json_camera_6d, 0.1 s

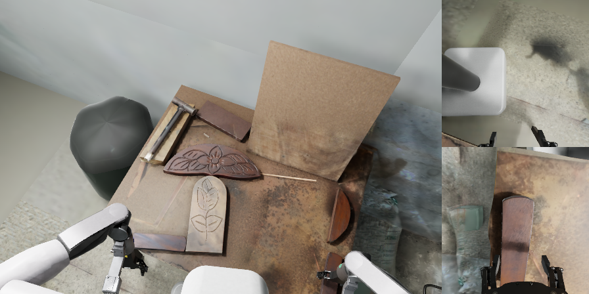R 393 473 1161, -2 48 88, -96 -26 12, 70. L -304 423 1106, -5 77 64, -100 -7 1, 70. Camera 1292, 2 -48 -88
{"right": {"position": [0.393, 0.473, 1.161], "rotation": [-0.291, 0.836, -0.466, -0.956, -0.264, 0.124], "gripper": 0.070}, "left": {"position": [-0.304, 0.423, 1.106], "rotation": [-0.050, 0.635, -0.771, -0.998, -0.069, 0.008], "gripper": 0.070}}

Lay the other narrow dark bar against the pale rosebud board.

{"right": {"position": [0.402, 0.473, 1.161], "rotation": [-0.318, 0.827, -0.463, -0.948, -0.292, 0.130], "gripper": 0.070}, "left": {"position": [-0.304, 0.423, 1.106], "rotation": [-0.050, 0.635, -0.771, -0.998, -0.068, 0.009], "gripper": 0.070}}
